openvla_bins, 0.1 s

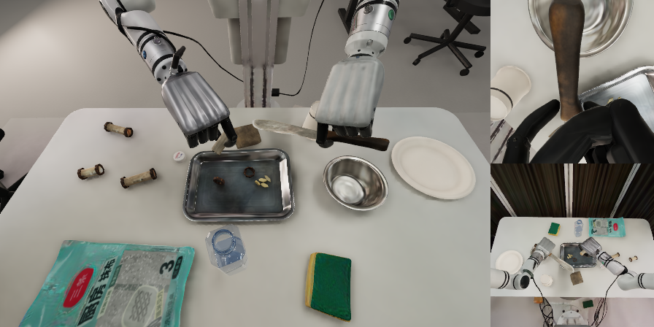R -45 -45 417, 54 33 78, 59 51 -62, 19, tips -32 95 115, -51 112 136, -39 71 78, -49 76 61, -64 78 50. L 171 -52 406, -5 43 90, -52 76 -39, 23, tips 20 95 120, 42 117 141, 33 73 79, 47 77 69, 61 81 58. Camera 469, -4 -54 -84

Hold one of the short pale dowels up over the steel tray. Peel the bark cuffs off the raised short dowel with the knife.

129 125 126 134 140 123 0 128 128 128 128 128 128 128 128 128 128 128 128 128 128 128 147 119 131 127 121 123 0 128 128 128 128 128 128 128 128 128 128 128 128 128 128 128
